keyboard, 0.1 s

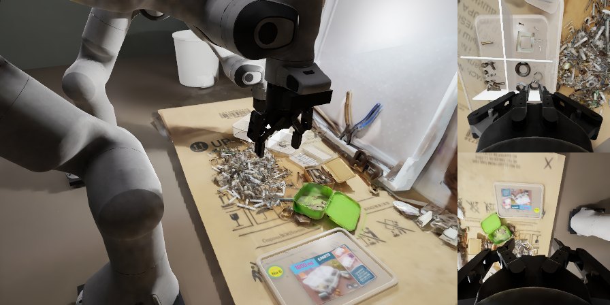R 108 345 570, -3 100 -1, -90 -3 -44, 85. L 132 598 1137, -2 100 1, -58 -1 -81, 22. Camera 647, 0 53 85, 100 0 0

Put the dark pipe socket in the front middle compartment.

L> a1 f2 w1 x22
